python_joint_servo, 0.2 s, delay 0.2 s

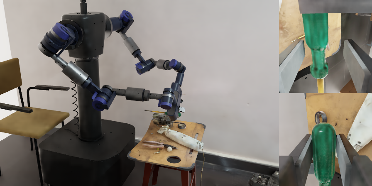R joints 137 -95 -67 -46 26 86 2, 595 -35 188, 3 69 -72, 1 -72 -69, 23. L joints 42 94 -61 -55 -55 71 -35, 550 -27 197, -3 -70 -72, -5 -72 70, 41. Camera 947 -1673 937, -33 88 -34, 94 35 0
right.servo_j([2.390, -1.655, -1.171, -0.808, 0.452, 1.503, 0.035])
right.gripper.move(0.023)
left.servo_j([0.738, 1.646, -1.071, -0.956, -0.954, 1.232, -0.605])
left.gripper.move(0.041)

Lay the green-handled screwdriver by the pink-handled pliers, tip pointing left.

right.servo_j([2.277, -1.692, -1.189, -1.055, 0.374, 1.560, 0.281])
right.gripper.move(0.010)
left.servo_j([0.752, 1.527, -1.086, -1.194, -0.951, 1.425, -0.726])
left.gripper.move(0.040)
